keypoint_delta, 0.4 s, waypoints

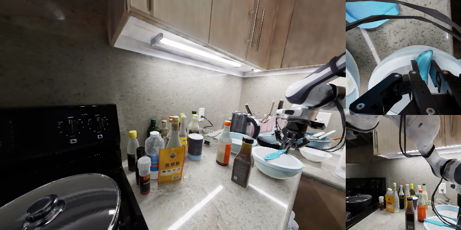R 583 276 509, -23 97 -3, 34 5 -94, 22. Camera 393, 1 21 98, 100 -3 0

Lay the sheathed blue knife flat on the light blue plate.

R500499498491498521507500478
